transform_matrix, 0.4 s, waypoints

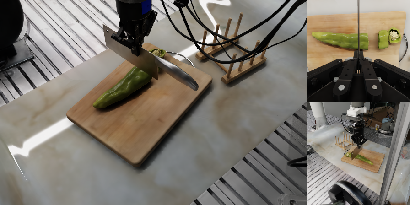R 600 42 143, -1 0 -100, 16 -99 0, 3. Camera 136 399 712, 45 -40 -80, -65 -76 1
matrix: 0.987 0.159 -0.008 0.600 0.159 -0.987 -0.004 0.042 -0.009 0.002 -1.000 0.143; gripper: 0.003

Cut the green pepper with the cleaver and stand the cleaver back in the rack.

matrix: 0.988 0.151 -0.015 0.600 0.151 -0.988 0.023 0.039 -0.011 -0.025 -1.000 0.114; gripper: 0.000
